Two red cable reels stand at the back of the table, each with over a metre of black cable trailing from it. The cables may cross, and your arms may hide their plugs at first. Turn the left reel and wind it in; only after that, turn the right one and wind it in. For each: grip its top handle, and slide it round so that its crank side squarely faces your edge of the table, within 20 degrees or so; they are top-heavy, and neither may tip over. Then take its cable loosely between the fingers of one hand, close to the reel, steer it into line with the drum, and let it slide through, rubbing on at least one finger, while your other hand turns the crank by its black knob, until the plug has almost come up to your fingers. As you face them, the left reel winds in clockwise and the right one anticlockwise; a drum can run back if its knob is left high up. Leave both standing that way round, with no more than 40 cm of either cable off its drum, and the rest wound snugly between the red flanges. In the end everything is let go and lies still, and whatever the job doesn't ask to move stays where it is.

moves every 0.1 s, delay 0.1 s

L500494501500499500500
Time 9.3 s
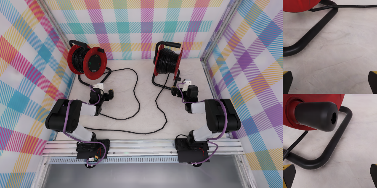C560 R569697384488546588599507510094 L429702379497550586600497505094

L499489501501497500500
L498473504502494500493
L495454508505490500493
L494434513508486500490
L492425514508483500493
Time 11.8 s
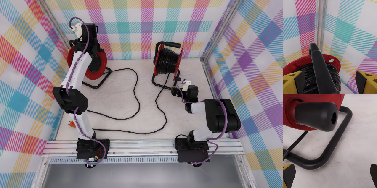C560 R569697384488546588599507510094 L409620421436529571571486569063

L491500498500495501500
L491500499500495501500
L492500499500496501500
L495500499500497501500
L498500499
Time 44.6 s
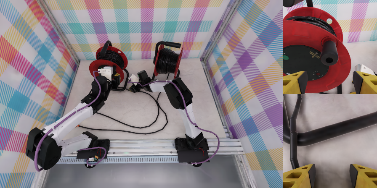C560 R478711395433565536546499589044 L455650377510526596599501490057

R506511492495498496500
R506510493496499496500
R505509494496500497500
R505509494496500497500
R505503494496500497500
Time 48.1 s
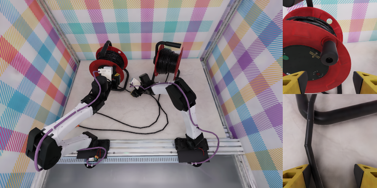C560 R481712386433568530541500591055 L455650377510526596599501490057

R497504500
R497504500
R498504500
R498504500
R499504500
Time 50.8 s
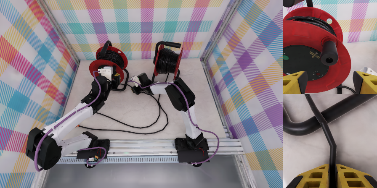C560 R481712390439570538563513576008 L455650377510526596599501490057

R487460541507511510500
R487464535507507508500
R488465531507505507500
R489463529508504507500
R489462528509503507500
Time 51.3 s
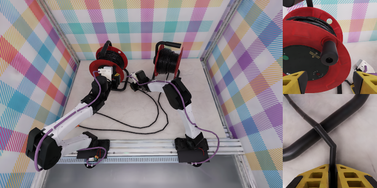C560 R478711398442569543571516569008 L455650377510526596599501490057

R490461527509503507500
R490462527509503507500
R490461528509503507500
R491461525509503507500
R493461523509502507500
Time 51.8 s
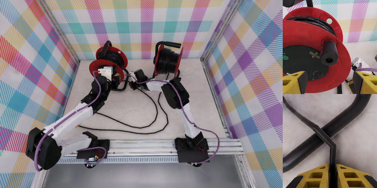C560 R476712401443569543571516568008 L455650377510526596599501490057

R494461521509502507500
R494461520509502507500
R494461520509502507500
R494461520509502507500
R494464518509502507500
R496470513507501505500
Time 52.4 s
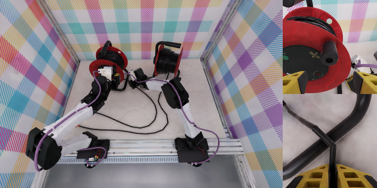C560 R475709403442568545571516568008 L455650377510526596599501490057

R498476510506501504500
R498477509505501504500
R499480508505501504500
R499482506504501503500
R500485504503500502500
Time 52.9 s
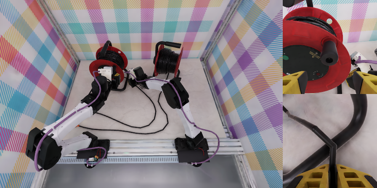C560 R474706405440565548572516568008 L455650377510526596599501490057

R499487502
R499491501
R499495500
hold
hold
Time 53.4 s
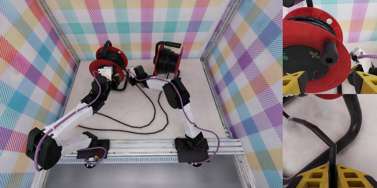C560 R474703406440562549572516568008 L455650377510526596599501490057

R500502499
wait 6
R493506503
R487510507
R482517509 L501500509
R482536505496500497500 L502500517
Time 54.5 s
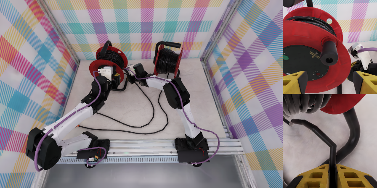C560 R472696409438558552571515569008 L455650377510526596599501490057

R488552499494500495500 L503501524
R491551495493500495500 L504499527
R493546492494500496500 L504496524
R493542492494500496500 L504494520
R494540491494500496500 L503493515
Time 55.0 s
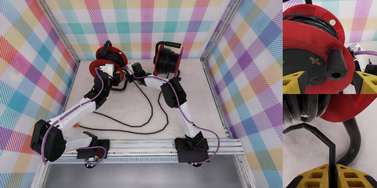C560 R469700412438558553571515568008 L455652384509528596600501491057

R494540492494500496500 L503495514
R494541491494500496500 L503495514
R494542491494500496500 L503496515
R494544491494500496500 L502497515
R494543491494500496500 L502497515
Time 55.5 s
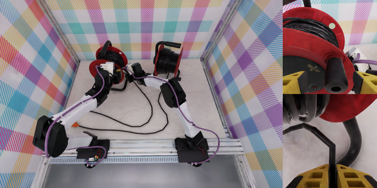C560 R469700413438558553571514568008 L456651387509527596600500490057

R494541491494500496500 L502497512
R494539491495500497500 L502497510
R495538491495500497540 L502497508501500500460
R495538491495500497540 L501497507501500500460
R495538491495499496524 L501498507501500500475
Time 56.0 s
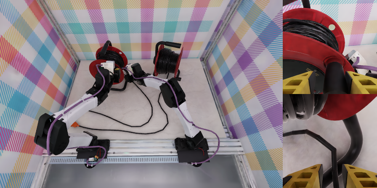C560 R468702413438558553572515568036 L457651389510526596599500489032

R496536491494499496500 L499499507500499501487
R498526493496500497500 L499499507500499501487
R501511497 L499499505500499501487
R503506498 L498499502
R503506499
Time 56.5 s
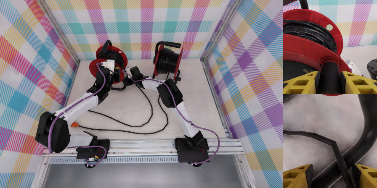C560 R466709411439561550571515568050 L457651391511526596599500489027

R503505499
R503505498
R503505498
R503505498
R502505498
R502505498
R502505498
R502505498
R502505498
R502505498
R502505498
R502504498
R502505498
R502504498
R502505498
R502504498
R502504498
R502504498
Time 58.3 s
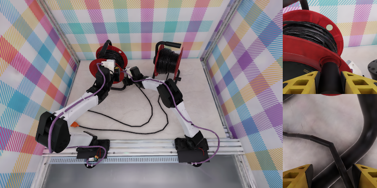C560 R466709411439561551572515568050 L457651391510526596599500489027

R502504498
R505517494495500496500
R509530490491500493500
R512539488489500492500 L506514497498500501490
R514546486487499490500 L512528494496500502490
R515553483486499489500 L515537492495500502490
R515552483486499489500 L518550491496499502490
R515551483486499489500 L519560490496500502490
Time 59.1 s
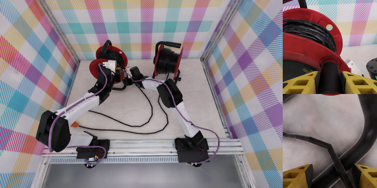C560 R466710411439561551572516568050 L458652391509526596599501490027

R515551483486499489500 L518564490496500501490
R515551483487499489500 L508564491496500501490
R515551483487499489500 L501563491497500500490
R516551483487499489500 L496562491
R515551483487499489500 L495548492
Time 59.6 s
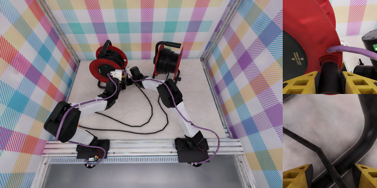C560 R466710411439561550572516568050 L464671388509528596599503490027

R515551483487499489500 L489543493
R515551483487499489500 L484541493498501499490
R515551483487499489500 L478545492
R515550483487499489500 L481539492
R515551483487499489500 L476535493498501500490
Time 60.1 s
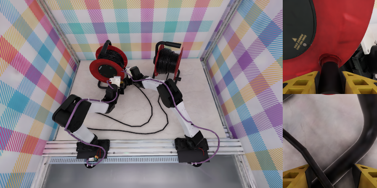C560 R466710411439561550572516568050 L458686388507530595600502492027

R515550482487499489500 L472532494498501499490
R515550482487499489500 L467532494
R515550482487499489500 L472528493
R514550482487499489500 L471521494499502499490
R514550482487499489500 L471516495500503499490
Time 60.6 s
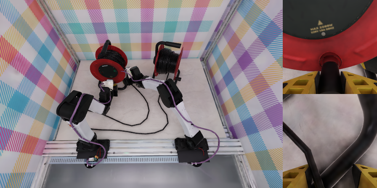C560 R467710412439561550572516567050 L444694389503529596600502496027

R513550481487499489500 L465514496500503499490
R514550481487499489500 L471514496
R514550481487498489500 L473508496499502500490
R514549481487498489500 L473503496
R514550480487498489500 L469499497498501501490
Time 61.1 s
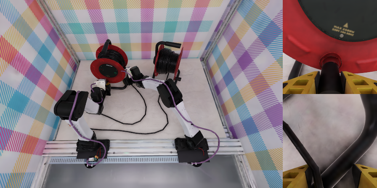C560 R467710412439561551573516567050 L432693391504525597600500495027

R513549480488498489500 L466496498499501501490
R513550480488498489500 L469489500
R514550480488498489500 L472485501498501501490
R514550481488498489500 L473481501498501501490
R514550481488498489500 L474478502499501502490
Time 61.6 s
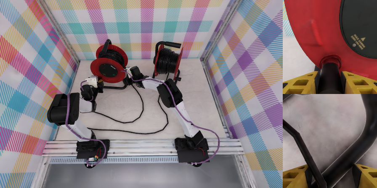C560 R467710412439561551573517567051 L420684392506520598600500494027

R514550480488498489500 L479474502
R514550480488498488500 L484471501498501501490
R514550480488498488500 L487468500499501501490
R515550481488498488500 L489467500499502501490
R515550481488498488500 L496464499499503501490
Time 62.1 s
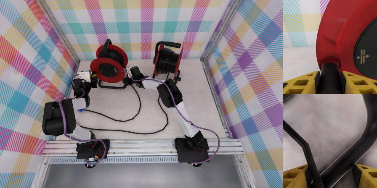C560 R467710412439561550572517567051 L414671395508518598600500492027

R515550481488498488500 L502460498499503501490
R515550481488498488500 L507458496498504500490
R516550482488498488500 L507470495498503500490
R517550483488499487500 L516473493497503500490
R519551484489499487500 L524474492496503500490
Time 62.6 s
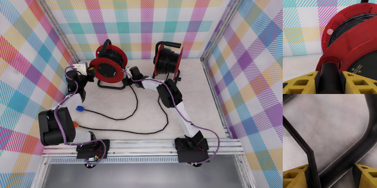C560 R465710411438561549571519568051 L415657396511519598599500489027

R519550485489500487500 L529471492496504499490
R519550485489500487500 L537474490495503499490
R519550485489500487500 L543480488494503499490
R519551485489500487500 L543486487493503498490
R519551485489500487500 L547496486492502498490
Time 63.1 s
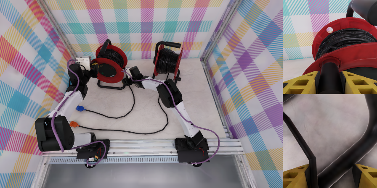C560 R465710411437561549571519568051 L425646396511522597599501488027

R519551485489500487500 L547505485492501499490
R519551485489500487500 L548511484491501499490
R520551485489500487500 L547520484491500499490
R520551485489500487500 L544527484491499500490
R520551485489500487500 L543531484492499500490
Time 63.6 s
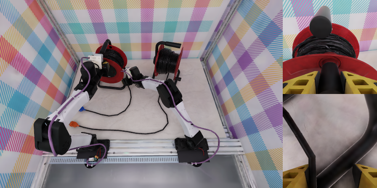C560 R465710411437561549571519568051 L443643394510525596599502489027

R520550486489500487500 L542539486493500500490
R520550486489500487500 L542546486494501500490
R520550486489500487500 L539550487495502500490
R520550486489500487500 L533557487495502500490
R520550486489500487500 L527561487496502500490
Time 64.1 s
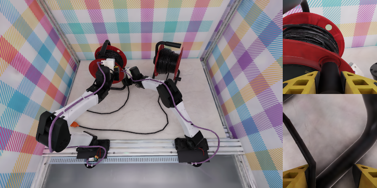C560 R465710410437561548571519568051 L457651392507526596600502492027

R520550486489500487500 L524564487496502500490
R520550486489500487500 L514567487495502501490
R520550486489500487500 L506568488495501501490
R520550486489500487500 L501569487495502501490
R520550486489500487500 L500556488495502502490
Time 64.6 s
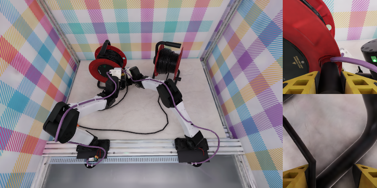C560 R465710410437561548571519568051 L464665390508525596600501491027

R520550486490500487500 L492553489495502502490
R520550486490500487500 L486550489496502501490
R520550486489500487500 L481555489496502501490
R520550486489500487500 L483548489496502501490
R520550486489500487500 L477543490496501501490
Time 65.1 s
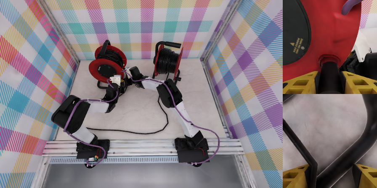C560 R465710410437561548571519568051 L459683388507528596600501492027

R520550486489500487500 L472539491497501501490
R520550486489501487500 L466541492497502501490
R520550486489500487500 L471535492497501501490
R520550486489500487500 L469527493497501500490
R519550485489500487500 L468520494498502500490
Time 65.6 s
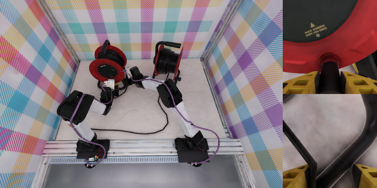C560 R465710411437561549571518568051 L447693389504528596600502496027

R518549484489500487500 L463518494498503499490
R518549484489500487500 L470517495498503500490
R518549484489500487500 L471509496499503500490
R518549483489500488500 L473505496499503500490
R518549483488500488500 L471503497499503500490
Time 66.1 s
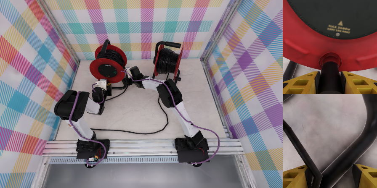C560 R466710411438561549571518568051 L433693390504526596600500496027

R518549483488500487500 L473502496
R518549482488500487500 L480504495497502501490
R518549483488500487500 L486504495496502501490
R518549483488500487500 L490504496496502501490
R518549483488500487500 L492503496496502501490
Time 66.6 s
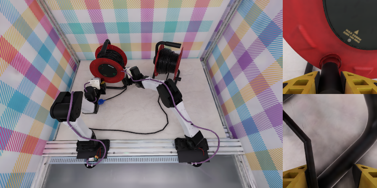C560 R466710411438561549571518568051 L424689391506521598600499494027

R518549482488500487500 L494503496496501501490
R518549482488500487500 L494502496496501501490
R518549482488500487500 L495502497496501501490
R518549483488500487500 L495500497497501500490
R518549483488500487500 L495500497497501500490
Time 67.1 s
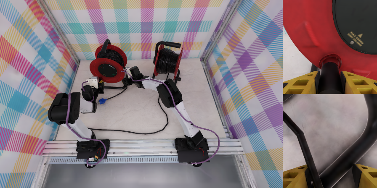C560 R466710411438561549571518568051 L422687392506521598600500494027

R518549482488500487500 L497501497497501500490
R518549483488500487500 L498503497497501500490
R518549483488500487500 L499504497497501500490
R518549482488500487500 L500504497497501500490
R518549483488500487500 L500504497497501500490
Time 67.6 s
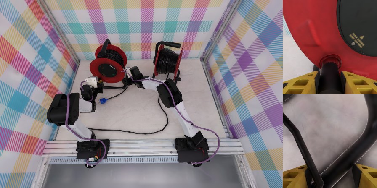C560 R466710411438561549571518568051 L421686392506522597600500494027

R518549483488500487500 L500504497497501500490
R518549482488500487500 L500505496
R518549482488500487500 L501505496
R518549482488500487500 L501506496
R518549482488500487500 L501506496
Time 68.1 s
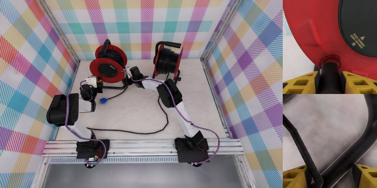C560 R466710411438561549571518568051 L420686392506522597600500494027

R518549482488500487500 L501506496
R518549482488500487500 L502506496
R518549482488500487500 L501506497
R518549483488500487500 L501506497
R518549483488500487500 L501506497
R518549483488500487500 L492494500498499500490
R518549482488500487500 L484482502498497500490
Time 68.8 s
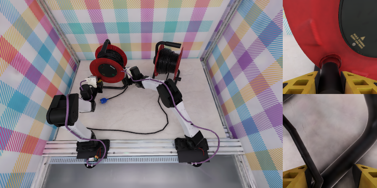C560 R465710411438561549571518568051 L420685392506522597600500494027

R518549483488500487500 L482480504498497500490
R519549483488500487500 L484472506
R519549483488500487500 L487467508500500500490
R519549484488500487500 L486460508
R519549484488500487500 L493454508502501500490
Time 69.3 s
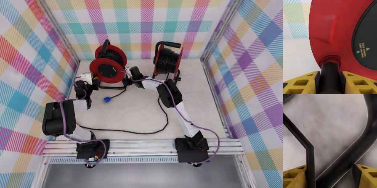C560 R465710411437561549571518568051 L415676392505524597600499495027

R519549483488500487500 L500451508502502500490
R519549484488500487500 L504454507
R519549484488500487500 L510455506501502500490
R519549484489500487500 L516456505
R517536486492501490500 L523457504501502500490
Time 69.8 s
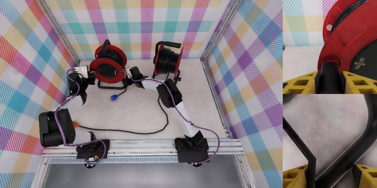C560 R465710411437561549571518568051 L414663394506526596600498494027

R515524489495501493500 L528457503501502500490
R512509492498502497506 L531463503
R510495495501502500506 L531470502501502499490
R507481498504502503500 L532476502500502499490
R505480499503502502500 L526482503
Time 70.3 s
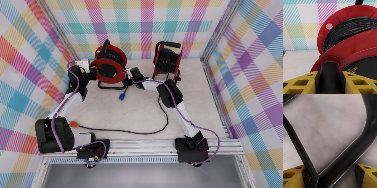C560 R466710410436558551571518568056 L421652394505528596600501495027

R511468502503502503506 L530484503
R518456503504502503506 L535487502500502497490
R519451504505501504500 L535488502499502497490
R525444506505501503508 L532488503501502497490
R530437507505500503508 L529488503502502497490
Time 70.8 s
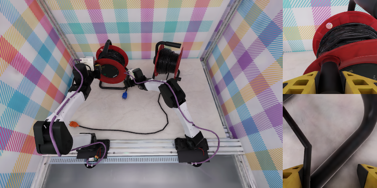C560 R471710408438560551572518567064 L428648394504529596600502496027

R530432508505499503500 L526488503503502497490
R531428502506499504500 L522488504503502497490
R519431503508498506500 L519488504503503497490
R515426496509497507500 L517489504503503496490
R500425501512496509500 L517489504503503496490
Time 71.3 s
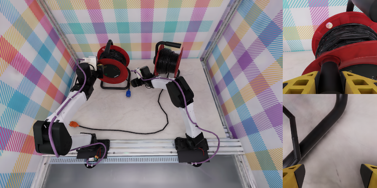C560 R487708406444568548576518563070 L431648393502530595600503497027

R494427503512496510500 L517489504503503496490
R489429511514497511500 L516490504503503496490
R497430507513497511500 L514491504503503497490
R506427496512497510500 L511493504503503498490
R504426497512497510500 L508494504502503499490
